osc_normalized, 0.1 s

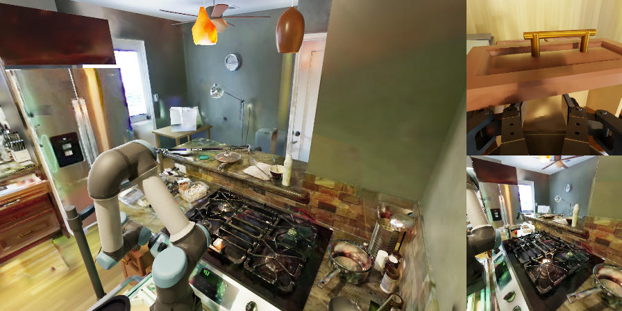R 114 476 145, 27 26 -93, 0 96 27, 41. Camera -321 -493 1070, 75 53 -39, 57 -82 0

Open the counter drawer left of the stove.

[-0.098, -0.001, -0.001, 0.000, 0.052, 0.016, 0.05]
